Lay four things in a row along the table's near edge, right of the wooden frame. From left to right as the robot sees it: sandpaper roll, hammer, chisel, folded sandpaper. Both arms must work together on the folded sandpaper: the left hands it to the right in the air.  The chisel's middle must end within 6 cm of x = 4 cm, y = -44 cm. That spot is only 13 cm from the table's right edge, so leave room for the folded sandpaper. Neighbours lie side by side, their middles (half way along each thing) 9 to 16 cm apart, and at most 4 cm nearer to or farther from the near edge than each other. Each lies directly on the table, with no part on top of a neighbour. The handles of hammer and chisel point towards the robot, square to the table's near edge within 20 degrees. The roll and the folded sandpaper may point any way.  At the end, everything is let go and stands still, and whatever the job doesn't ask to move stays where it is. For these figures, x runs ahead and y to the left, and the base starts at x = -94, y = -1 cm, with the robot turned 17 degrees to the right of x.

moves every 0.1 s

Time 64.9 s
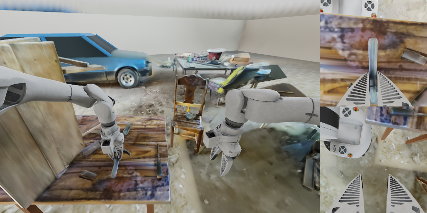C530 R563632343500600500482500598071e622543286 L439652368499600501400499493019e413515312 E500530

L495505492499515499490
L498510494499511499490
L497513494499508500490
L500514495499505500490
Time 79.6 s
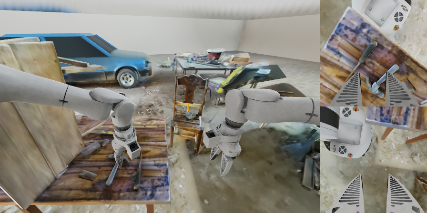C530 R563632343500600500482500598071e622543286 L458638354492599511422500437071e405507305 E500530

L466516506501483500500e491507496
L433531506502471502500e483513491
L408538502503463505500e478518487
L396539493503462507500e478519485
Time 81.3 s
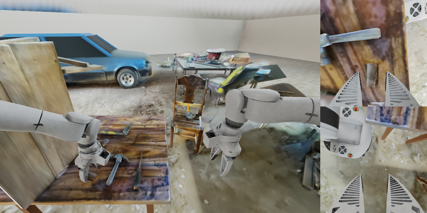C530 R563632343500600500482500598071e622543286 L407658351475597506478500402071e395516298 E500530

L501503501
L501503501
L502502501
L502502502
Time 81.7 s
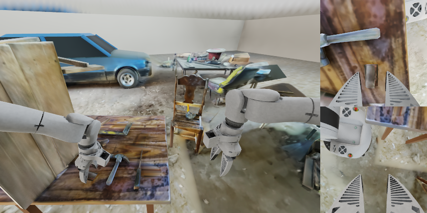C530 R563632343500600500482500598071e622543286 L408660351475597506478500402071e395516298 E500530

L502502502
L502502501
L502502501
L502502502
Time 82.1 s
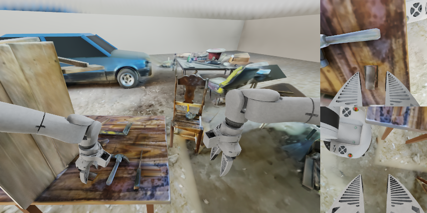C530 R563632343500600500482500598071e622543286 L408661350475597506478500402071e396517299 E500530

L501502502
L501502502
L501502502
L501502502
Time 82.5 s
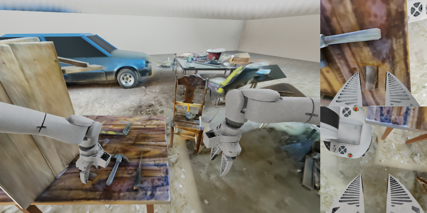C530 R563632343500600500482500598071e622543286 L408662351474597506478500402071e396517299 E500530

L502502502
L502502501
L501503501
L501502502
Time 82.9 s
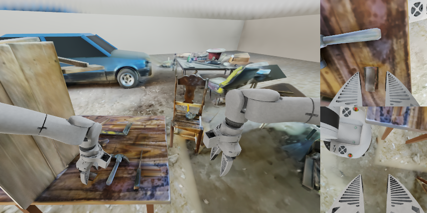C530 R563632343500600500482500598071e622543286 L408663350474597506478500402071e396518300 E500530

L501502502
L502502502
L502502501
L502502502
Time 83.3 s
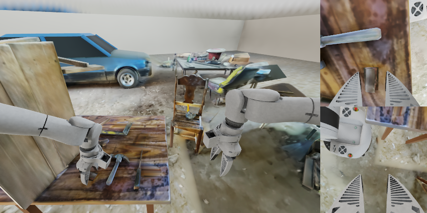C530 R563632343500600500482500598071e622543286 L408663351474597506478500402071e396519300 E500530

L502503502
L502503502
L502503501
L502501501
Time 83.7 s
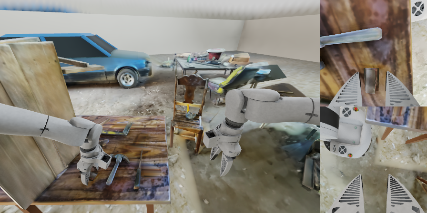C530 R563632343500600500482500598071e622543286 L408664351474596506478500402072e397519300 E500530

L500500500
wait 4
L503500502
L504499503
L504499503500501500460
L503499502500500500460
L502500501500500500460
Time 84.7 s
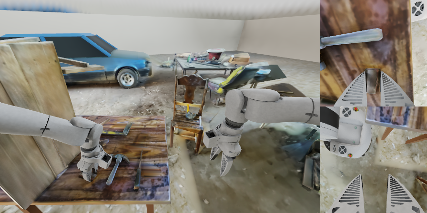C530 R563632343500600500482500598071e622543286 L408664351474596506478500403037e397519301 E500530

L501500502500500500462
L501500501500500500464
L501500501500500500465
L501500501500500500465
L501491501
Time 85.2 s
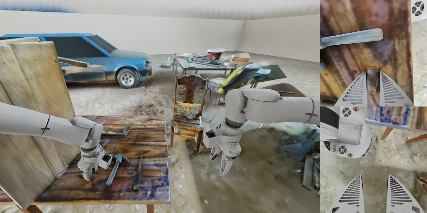C530 R563632343500600500482500598071e622543286 L408664351474596506478500403035e397518300 E500530

L501483501
L501474501500504500490
L501469502500508500490
L505475503501513499490
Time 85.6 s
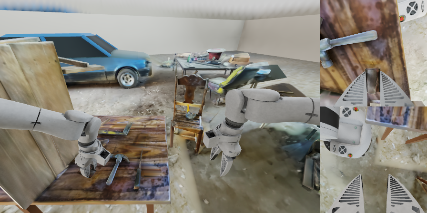C530 R563632343500600500482500598071e622543286 L409655351475597507470499405035e395513297 E500530

L506483504501516500490
L507488501500517500490
L507489502500518500490
L506490501500518500490
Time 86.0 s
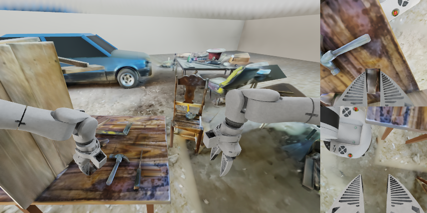C530 R563632343500600500482500598071e622543286 L412651351478597513447499415035e392509292 E500530

L506489501500518500490
L507489501500518499490
L506489502501518500490
L507489502501518500490
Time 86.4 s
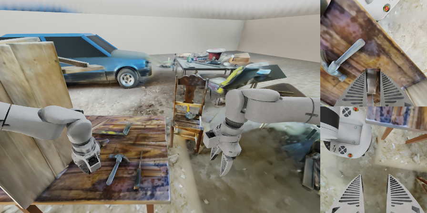C530 R563632343500600500482500598071e622543286 L414647351482597518427499432035e389506287 E500530

L508489502500517499490
L507490502501518499490
L505490503501518500490
L506489502501517500490
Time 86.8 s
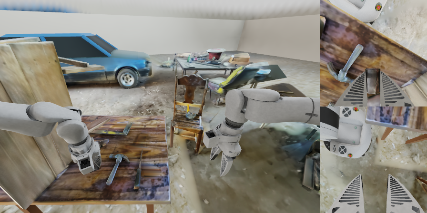C530 R563632343500600500482500598071e622543286 L417644350488597522412500453035e387504282 E500530

L505489503501518500490e492502486
L505490502500518500490e492503486
L505491501500517500490
L504492501501515500490
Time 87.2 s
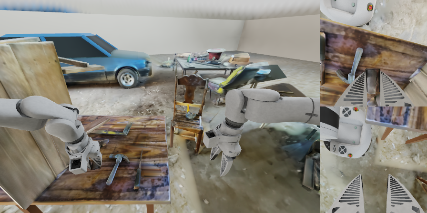C530 R563632343500600500482500598071e622543286 L420641350494597525403500476035e384504278 E500530

L503493501500513500490
L501495502500507500490
L498497502e498502498
L498499502
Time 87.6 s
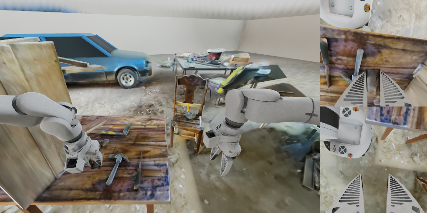C530 R563632343500600500482500598071e622543286 L421639351497597525401501485035e384503276 E500530

L497500500
L497500501
L498500501
L498500501
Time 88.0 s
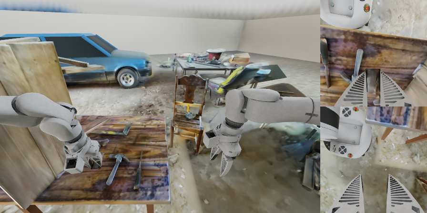C530 R563632343500600500482500598071e622543286 L420639350497597525401501485035e384504276 E500530

L499499501
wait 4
L503499503501502501490e501499502
L511498510503508500490e504496506
L523497517505517500490e507493511
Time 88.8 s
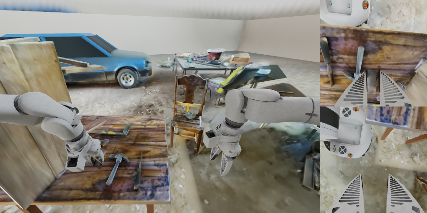C530 R563632343500600500482500598071e622543286 L423638354498595530400500493035e385503278 E500530

L536496518505525500490e511491516
L548498512504530500490e514491520
L555502502502535501490e517491523
L557506490500538501490e520491525
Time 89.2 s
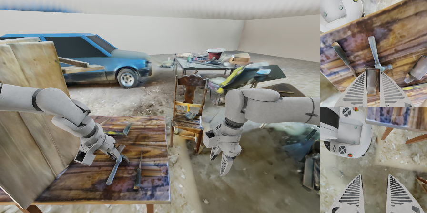C530 R563632343500600500482500598071e622543286 L443636360513593534408499538035e391499286 E500530

L554510478497538502490e521493525
L547511471496535503490e521495524
L537514465494532504490e520497522
L527512466494527504490e518499518
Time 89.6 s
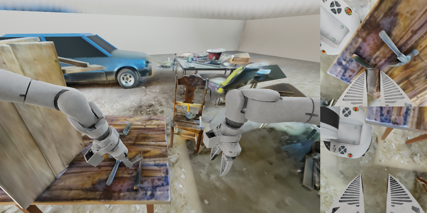C530 R563632343500600500482500598071e622543286 L461639351522595521437498577035e398497294 E500530

L517511472495520504490e514500514
L509507481496512502490e509500509
L503504490498505501490e504500504
L500502496
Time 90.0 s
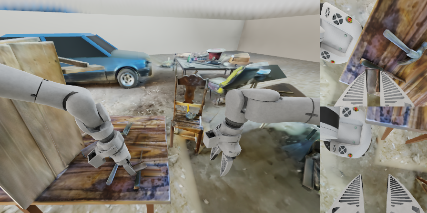C530 R563632343500600500482500598071e622543286 L465641345523596514449499586035e402497297 E500530

L500502497
L500502498
L500501498
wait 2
R497501502e498501504
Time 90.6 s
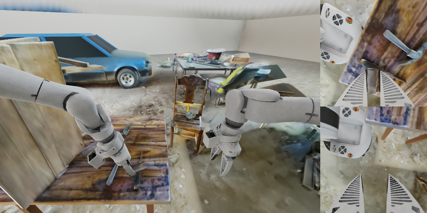C530 R562632344500600500482500598071e621543287 L465641345522596514449499586035e402497297 E500530

R489503506498498501500e493502510
R477507511497496503500e487504519
R463509515496493505500e481507525
R450511517496491507500e474509530
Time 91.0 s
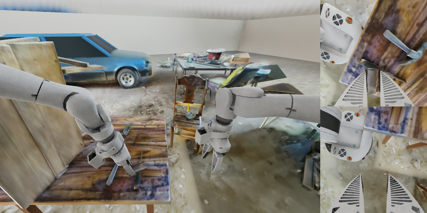C530 R552634349495600496476502597071e615545294 L465641345522597514449499586035e402497297 E500530

R438512517495490509500e467511532
R427510515495489511500e461513533
R417508511495489513500e456515531
R412505506494490514500e453516528
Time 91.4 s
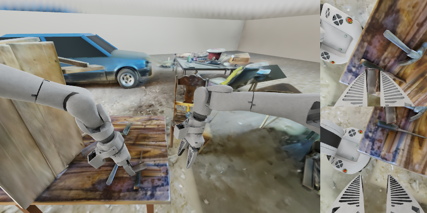C530 R522637355480597488462504592071e600550307 L465641345522597514449499586035e402497297 E500530

R410502501494490515500e451515524
R412498497495491515500e453514518
R419495494495493514500e457513513
R431494492496495512500e463512509
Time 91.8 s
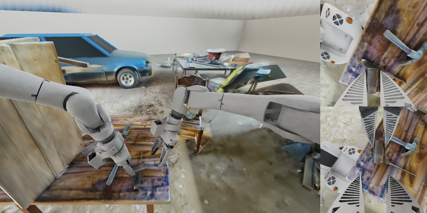C530 R490636355463590478452502588071e582555314 L465641345522597514449499586035e402497297 E500530

R448494492497496510500e472509505
R468497493498497506500e483506502
R486499497499499503500e492503501
R495499498
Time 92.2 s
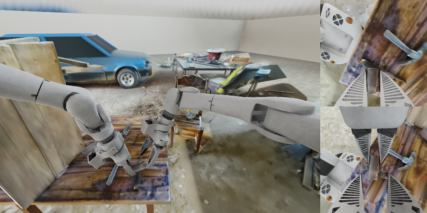C530 R479635353457587475449500586071e576557315 L465641345522597514449499586035e402497297 E500530

R498499499
hold
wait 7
R496508498e497502500
R489522493e492507499
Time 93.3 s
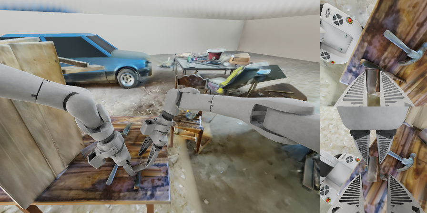C530 R477636352456586475450499586071e575557315 L465641345522597514449499586035e402497297 E500530

R488527490e491508498
R493515493e494505499
R499504498
R501502500
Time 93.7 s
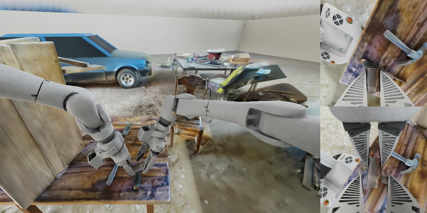C530 R474641350456586475449500586071e574559314 L465641345522597514449499586035e402497297 E500530

R501502500
R501502500
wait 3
R502501500500500499460
R503502501500500499460
R503501502500500499460
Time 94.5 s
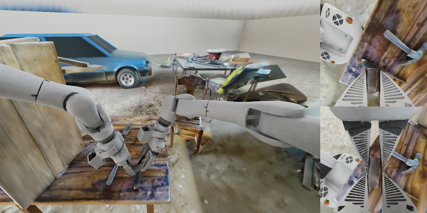C530 R474642350457586474449500586038e573559315 L465641345522597514449499586035e402497297 E500530

R503501502501500499462e502491503
R502500502501500499464e502492503
R502498505501500499464
R502498504501501500464
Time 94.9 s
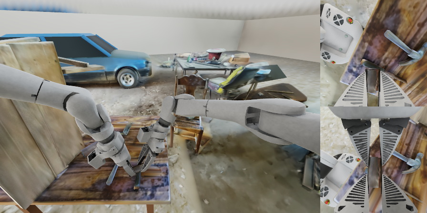C530 R474642350457587474449501586036e574558315 L465641344522597514449500586035e402497297 E500530

R502498504
R502499503
R501499503
R501499503
R501499503 L498501500
R501499503 L498501500500500500536
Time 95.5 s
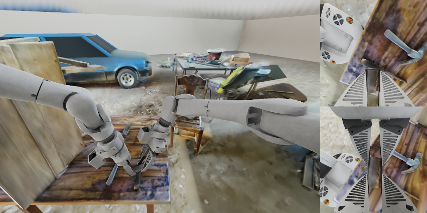C530 R475642350457587475449500586036e574558315 L465641344523596514449500586037e402497297 E500530

R501499503 L498501500500500500536
R501499502 L498501501500500500531
L500500502500500500507
hold
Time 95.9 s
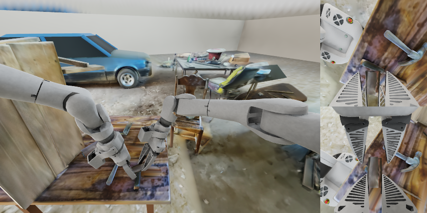C530 R475642351457587475450500586036e575557315 L464642344522597514449500586069e402497297 E500530

hold
hold
L500494500
L500488500
L501488501
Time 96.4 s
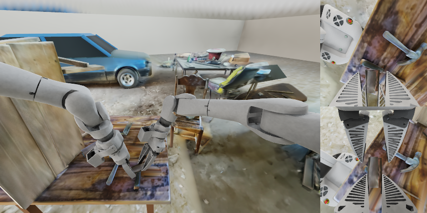C530 R475642351457587475450500586036e575557315 L464639345522597514449499586069e401495296 E500530

Re498491503 L501488499
Re498490504 L499486497
R500499503 L498484497
R500502500 L497485497
